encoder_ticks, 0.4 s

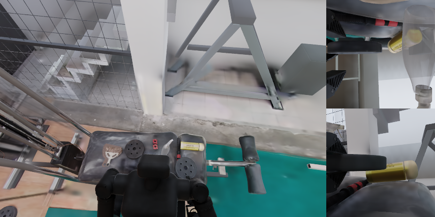R joints 67 -21 8 -103 -106 -6 63, 128 -250 53, 98 18 2, 0 8 -100, 27. L joints 42 4 -4 -121 56 57 -31, 166 -75 89, 32 -94 -10, -2 -11 99, 61. Camera -102 -47 1400, 55 2 -84, 6 -100 2
2811,1814,2144,880,840,1981,2767,27,2522,2093,2001,675,2685,2700,1694,61

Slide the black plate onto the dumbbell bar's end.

2824,1808,2171,823,838,1949,2748,0,2522,2093,2001,675,2686,2700,1694,60
